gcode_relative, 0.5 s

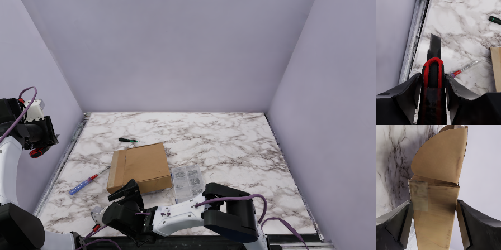R 205 147 122, 78 46 -42, 41 13 90, 60. L 330 448 269, 70 18 -69, 25 -97 0, 32. Camera -126 -44 816, 70 -3 -71, -2 -100 2

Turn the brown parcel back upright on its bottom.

T1 G91 G1 X0.0 Y0.0 Z0.2 A-0.1 B0.0 C-0.1 S19.5
T2 G91 G1 X0.0 Y0.0 Z0.0 A0.0 B0.0 C0.0 S0.0
